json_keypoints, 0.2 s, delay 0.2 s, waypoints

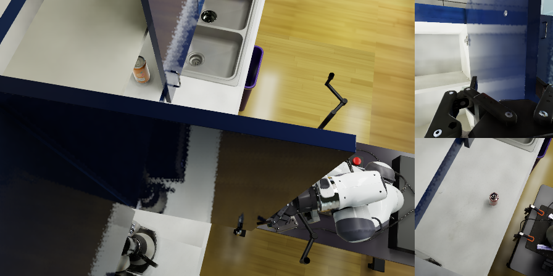R 185 353 829, 91 38 -15, -38 93 1, 88. Camera 271 525 1711, 9 -36 -93, -97 -24 0
{"arm": {"points": [75.8, 308.4, 846.8, 205.8, 303.6, 827.8, 165.1, 403.4, 829.2]}}

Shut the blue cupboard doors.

{"arm": {"points": [103.5, 165.5, 838.8, 232.5, 150.8, 817.4, 199.1, 253.3, 817.4]}}
